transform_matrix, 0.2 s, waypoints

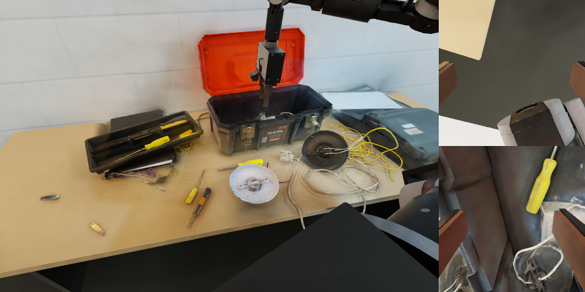R 593 -476 182, -7 4 -100, 89 -45 -8, 54. L 493 462 278, 0 1 -100, -100 0 0, 74. Base. Head -30 42. Camera 121 -30 539, 64 -37 -67, -50 -87 0
right matrix: 0.449 0.891 -0.071 0.593 0.893 -0.448 0.038 -0.476 0.002 -0.080 -0.997 0.182; gripper: 0.054
left matrix: 0.004 -1.000 -0.002 0.493 -1.000 -0.004 0.013 0.462 -0.013 0.002 -1.000 0.278; gripper: 0.074
base: 0.000 0.000 0.000
head: -0.523 0.732

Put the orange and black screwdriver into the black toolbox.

right matrix: 0.321 0.945 -0.062 0.586 0.947 -0.320 0.026 -0.460 0.005 -0.067 -0.998 0.227
left matrix: 0.004 -1.000 -0.002 0.493 -1.000 -0.004 0.014 0.462 -0.014 0.002 -1.000 0.278
head: -0.506 0.731
